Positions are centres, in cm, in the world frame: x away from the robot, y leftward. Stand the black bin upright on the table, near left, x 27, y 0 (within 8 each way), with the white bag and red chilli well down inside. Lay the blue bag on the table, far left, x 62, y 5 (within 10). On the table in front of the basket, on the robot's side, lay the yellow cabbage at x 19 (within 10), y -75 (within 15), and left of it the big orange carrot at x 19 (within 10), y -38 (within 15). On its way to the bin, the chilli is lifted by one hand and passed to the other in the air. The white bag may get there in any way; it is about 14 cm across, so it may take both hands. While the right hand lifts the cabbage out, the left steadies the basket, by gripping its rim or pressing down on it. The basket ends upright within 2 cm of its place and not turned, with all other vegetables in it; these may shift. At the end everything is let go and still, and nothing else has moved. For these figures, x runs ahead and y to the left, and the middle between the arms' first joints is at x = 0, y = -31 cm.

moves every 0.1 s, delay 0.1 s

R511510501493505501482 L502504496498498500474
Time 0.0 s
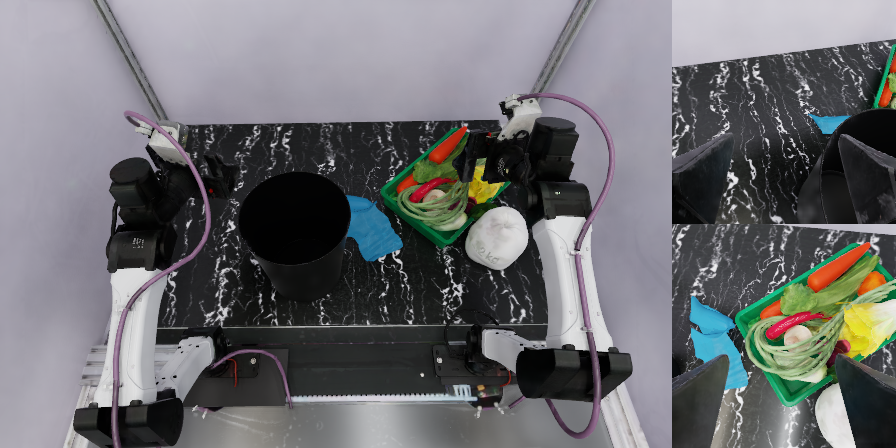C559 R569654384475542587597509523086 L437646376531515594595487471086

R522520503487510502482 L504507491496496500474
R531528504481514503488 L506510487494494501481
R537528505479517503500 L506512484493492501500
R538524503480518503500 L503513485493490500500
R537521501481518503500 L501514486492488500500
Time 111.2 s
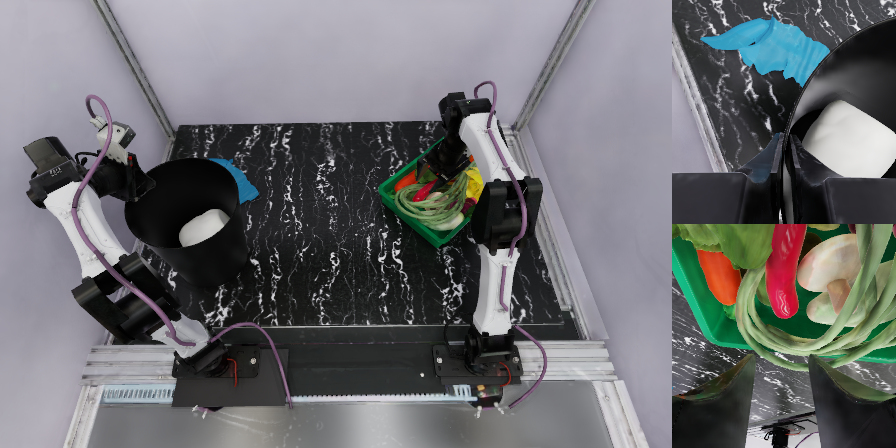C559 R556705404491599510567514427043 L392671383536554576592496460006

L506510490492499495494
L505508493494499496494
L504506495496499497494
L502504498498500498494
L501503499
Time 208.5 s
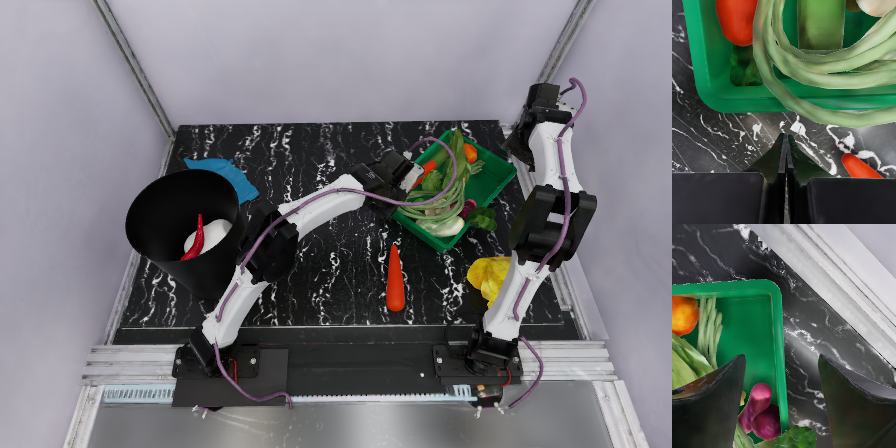C559 R619696417543580542570501428059 L531718390538584538571500430000

L496530493495501505500
L497529492496501504500
L497526493496501504500
L497519494497501503500
L500508497
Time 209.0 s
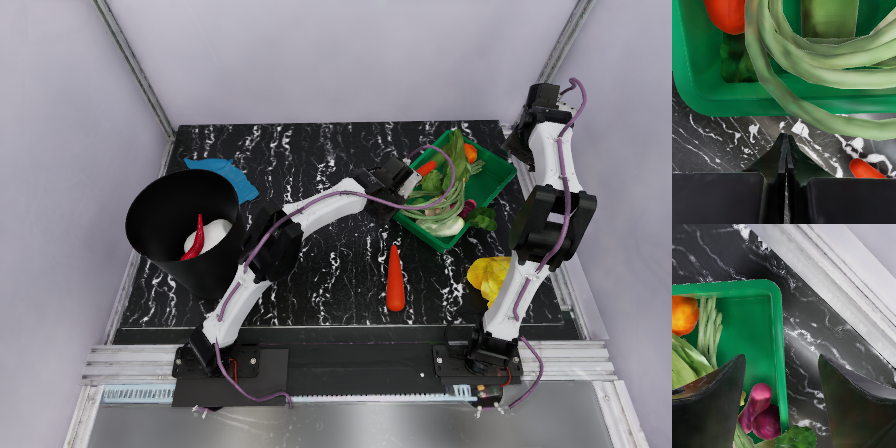C559 R619696417543580542570501428059 L530725389534587535571500430000

L501499498
L502496499
L502496499
L502496499
L501496499
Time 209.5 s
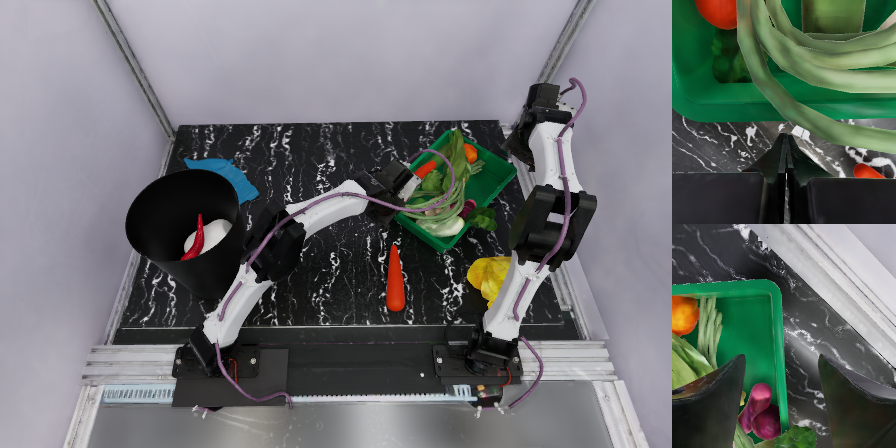C559 R619696417543580542570501428059 L529727388534588534571500430000

L500496500
L500496500
L500496500
L500496500
L500496500
L504496506504500496500
L509496511508500492500
L512495515510500490500
L516487520511500488500
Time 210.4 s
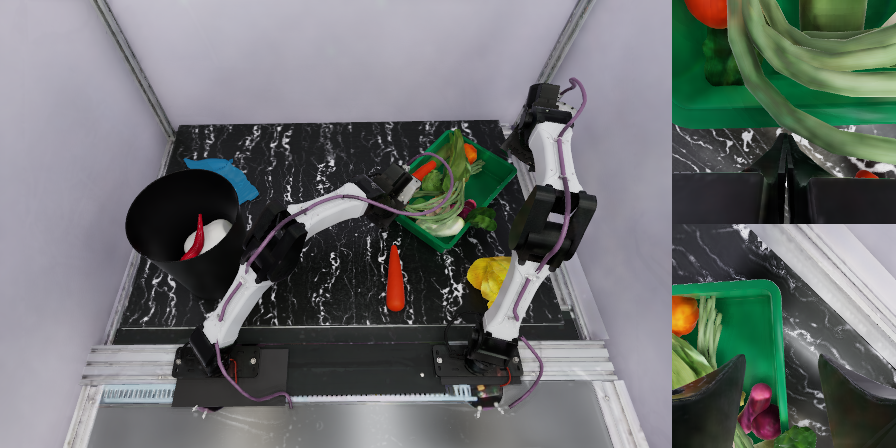C559 R619696417543580542570501428059 L530730388535587535571500429000

L516479521511500489500
L515476521510500490500
L510479519508500493500
L507482518506500494500
L508483520507499494500
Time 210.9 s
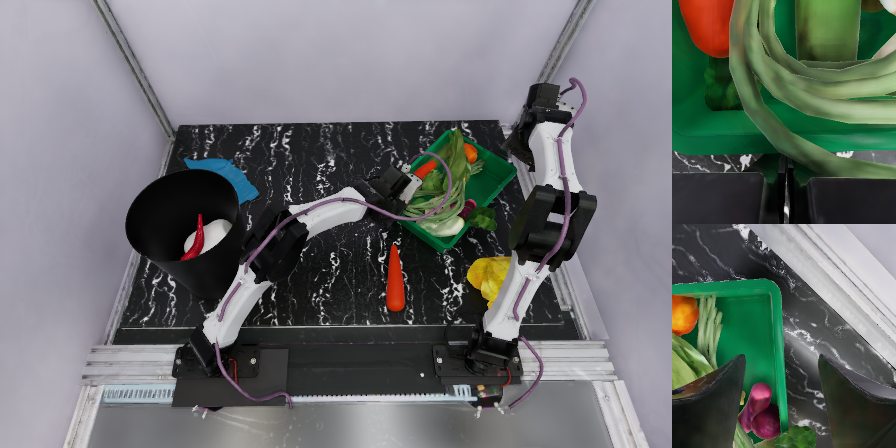C559 R619696417543580542570501428059 L533730391541582540571499429000

L510483522507500494500
L511482523508500493500
L511483523507500494500
L510484522507500494500
L509485521506500494500
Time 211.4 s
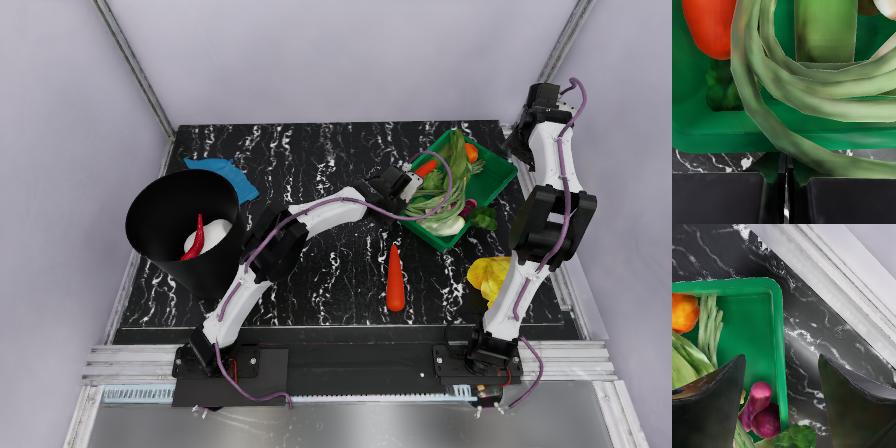C559 R619695417543580542570501428059 L534729392542581541571499429000

L507488519506500495500
L507489518505500496500
L507489518505500496500
L506491517505499496500
L504496511503499497500
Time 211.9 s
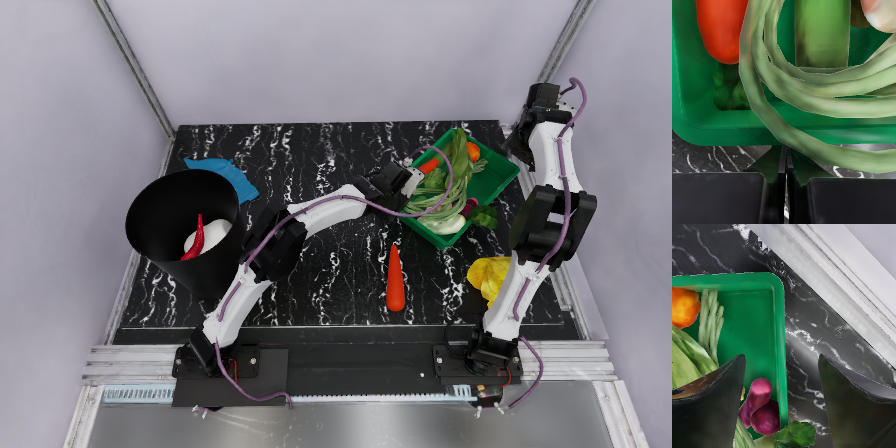C559 R619695417543580542570501428059 L536726395545578544570500429000

L502503504
L501506500
L500506499
L499505498
L499502498
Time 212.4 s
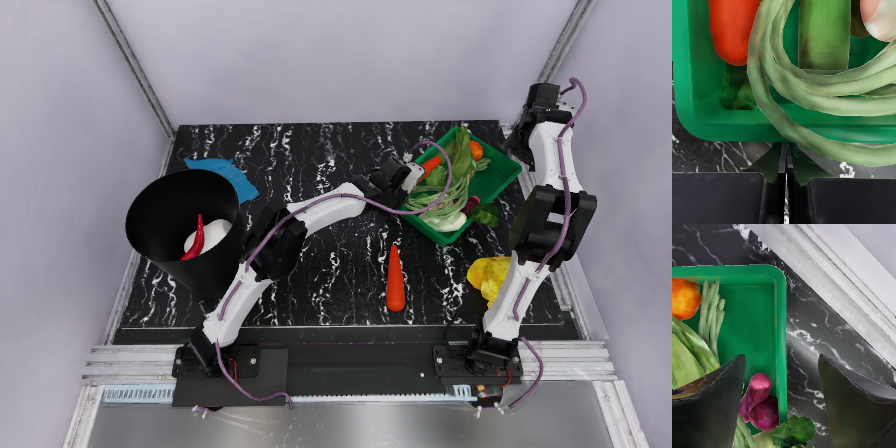C559 R619695417543580542570501428059 L537725398546576546571500429000

L499500498
L499500498
L499500498
L499500498
L499500498
L499500498
L498500499
L498500499
L498500499
L499500498
L492498492499500501540
L485497485499500501540
L477486478499500501540
L473470475500500500523
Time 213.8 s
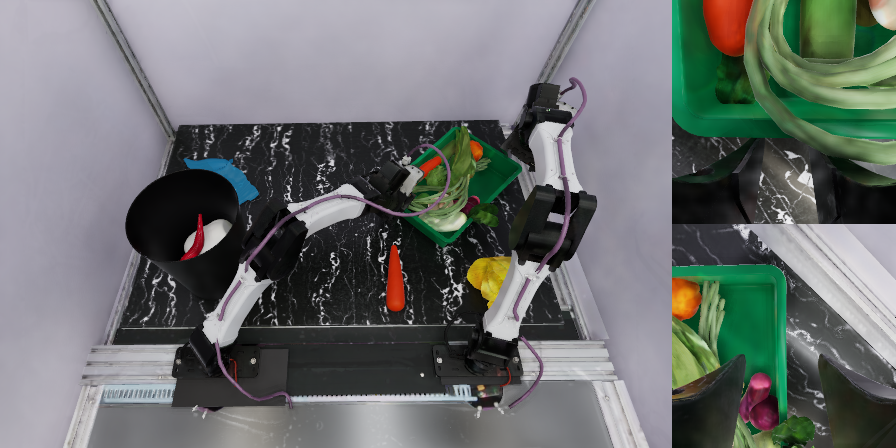C559 R619695417543580542570501428059 L534728396544578544571500429039

L480437482503500497518
L485416485504500496509
L484411485503500497500
L483414482
L485442484
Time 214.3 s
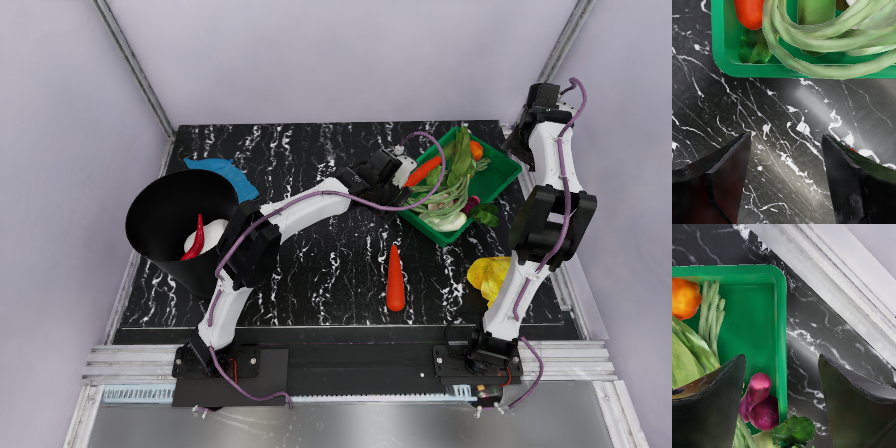C559 R619695417543580542570501428059 L529707391547575546571500429059

L486468485498500503500
L488492486496500504500
L490502488496500504500
L493499491498500502500
L496497494
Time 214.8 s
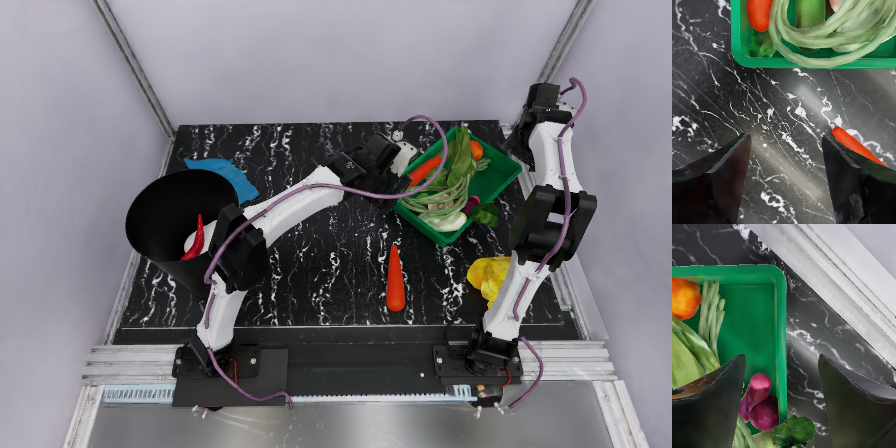C559 R619695417543580542570501428059 L526697389546576546571500429059

L497496494
L497496495
L498495496
L499496497
L500500498
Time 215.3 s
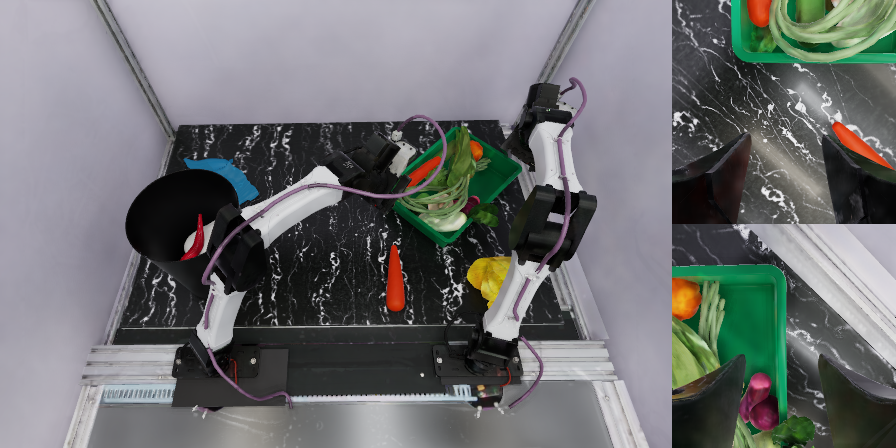C559 R619695417543580542570501428059 L525695388546576546571500429059

L500504498
L500507499
L500505500
L501502501
L501501502
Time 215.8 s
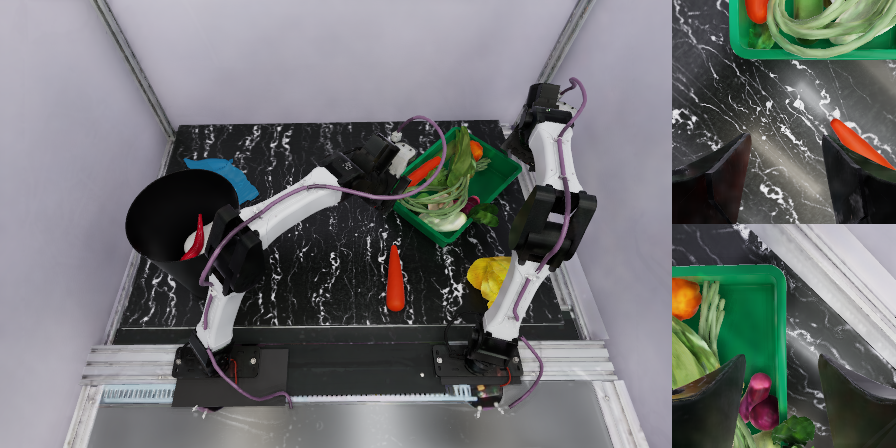C559 R619695417543580542570501428059 L525696387546576545571500429059

L501501502
L501501502
L501501502
L501501502
L501500502
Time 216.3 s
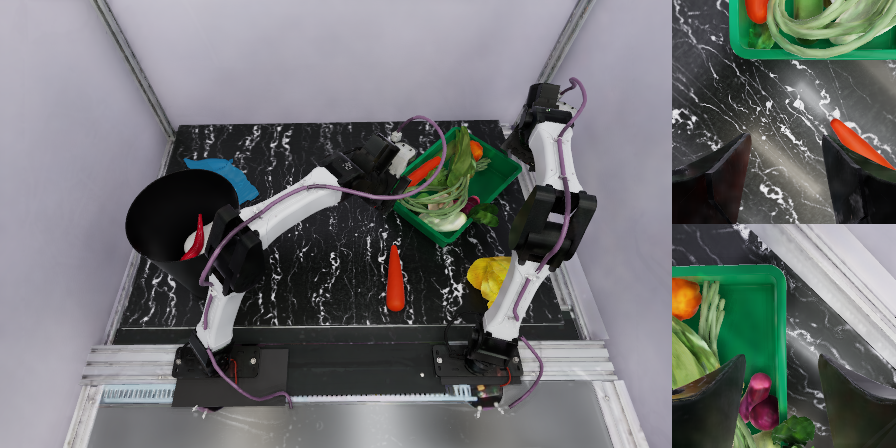C559 R619695417543580542570501428059 L525696387546576545571500429059

hold
hold
hold
hold
hold
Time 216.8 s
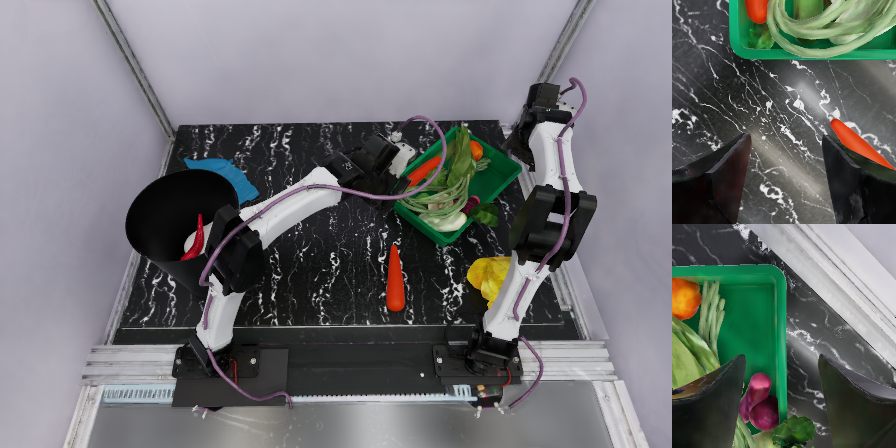C559 R619695417543580542570501428059 L525696387546576545571500429059

hold
hold
hold
hold
hold
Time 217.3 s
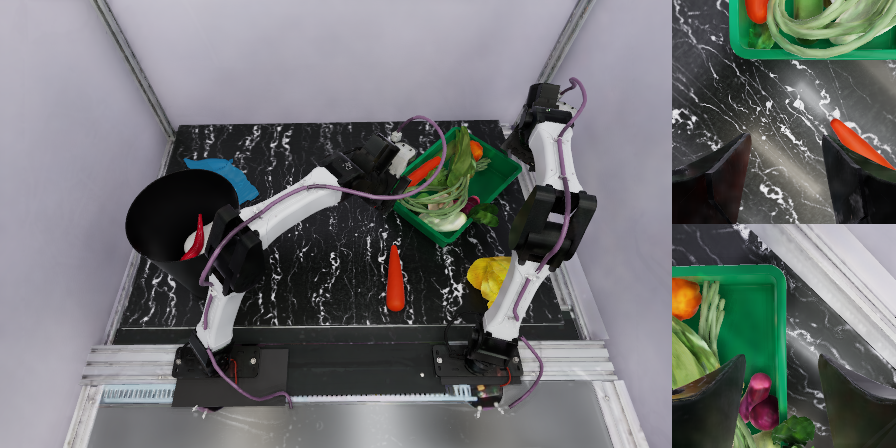C559 R619695417543580542570501428059 L525696387546576545571500429059

done
